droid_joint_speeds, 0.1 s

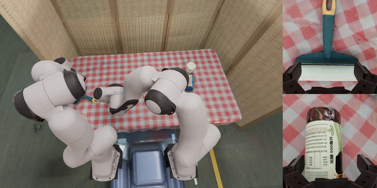R joints 37 30 17 -119 -48 132 91, 380 151 47, 30 -32 -90, -72 -70 1, 85. L joints 32 9 -5 -140 3 149 91, 438 469 109, -1 2 -100, -93 38 1, 85. Camera -136 11 1120, 47 0 -88, -1 -100 0

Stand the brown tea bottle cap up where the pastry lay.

[0.00, 0.01, -0.01, 0.01, 0.00, 0.00, 0.00, 0.00, 0.00, -0.08, 0.02, 0.03, -0.01, -0.10, 0.03, 0.00]
